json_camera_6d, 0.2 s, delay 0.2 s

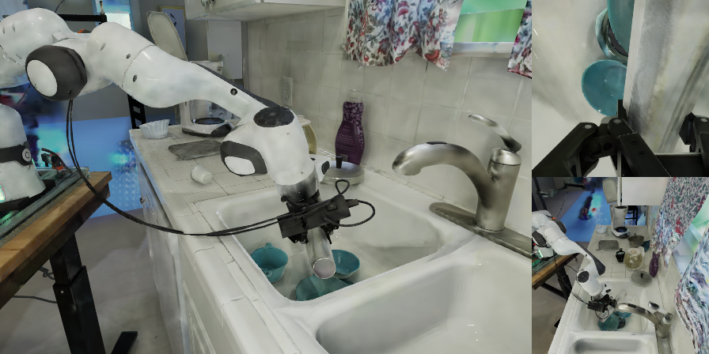R 123 151 790, 32 75 58, -94 33 9, 44. Camera 367, 0 -93 -36
{"arm": {"position": [0.123, 0.151, 0.790], "rotation": [0.121, 0.570, -0.812, -0.939, 0.331, 0.092], "gripper": 0.044}}

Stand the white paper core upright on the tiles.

{"arm": {"position": [0.117, 0.145, 0.789], "rotation": [0.134, 0.583, -0.801, -0.943, 0.325, 0.079], "gripper": 0.004}}
